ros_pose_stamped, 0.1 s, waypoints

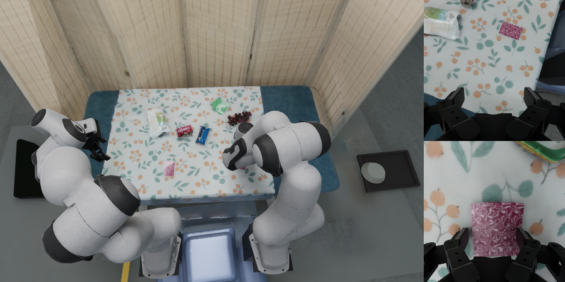R 392 -143 22, 0 0 -100, -19 -98 0, 67. L 352 470 264, 11 -32 -94, -94 -34 1, 85. Camera -174 29 1264, 49 -2 -87, -3 -100 1
right_pose: {position: {x: 0.3925, y: -0.1430, z: 0.0221}, orientation: {x: 0.995, y: -0.096, z: -0.002, w: 0.000}}
right_gripper: {position: 0.0671}
left_pose: {position: {x: 0.3522, y: 0.4697, z: 0.2644}, orientation: {x: 0.807, y: -0.564, z: 0.139, w: 0.102}}
left_gripper: {position: 0.0849}

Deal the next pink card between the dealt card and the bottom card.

right_pose: {position: {x: 0.3932, y: -0.1430, z: 0.0187}, orientation: {x: 0.995, y: -0.095, z: -0.002, w: 0.001}}
right_gripper: {position: 0.0670}
left_pose: {position: {x: 0.3520, y: 0.4700, z: 0.2645}, orientation: {x: 0.804, y: -0.569, z: 0.139, w: 0.102}}
